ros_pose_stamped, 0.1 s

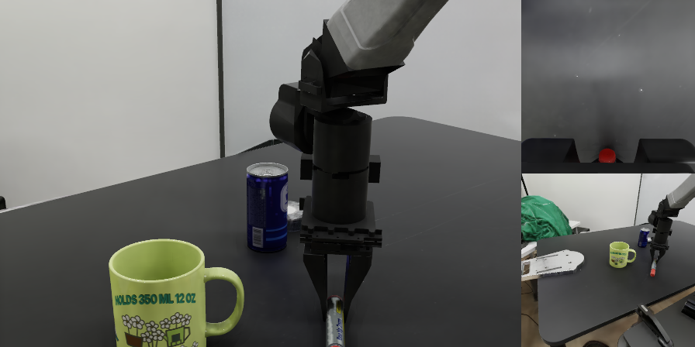R 415 -41 12, 3 -2 -100, -73 -68 0, 15. Camera 30 376 355, 73 -60 -33, -64 -77 0
pose: {position: {x: 0.4149, y: -0.0414, z: 0.0124}, orientation: {x: 0.917, y: -0.398, z: 0.016, w: 0.006}}
gripper: {position: 0.0154}

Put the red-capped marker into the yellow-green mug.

pose: {position: {x: 0.4141, y: -0.0377, z: 0.0402}, orientation: {x: 0.930, y: -0.363, z: 0.048, w: 0.010}}
gripper: {position: 0.0000}
